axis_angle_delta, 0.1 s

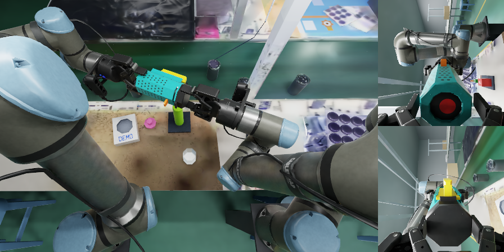R 370 25 309, 42 91 0, -1 1 -100, 69. L 421 133 306, -42 -91 2, -2 -1 -100, 88. Camera 72 7 749, 41 1 -91, 0 -100 -1

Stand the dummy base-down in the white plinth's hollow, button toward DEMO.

right gripper: 2.9
left position: 0.0 0.0 0.0; gripper: 4.8
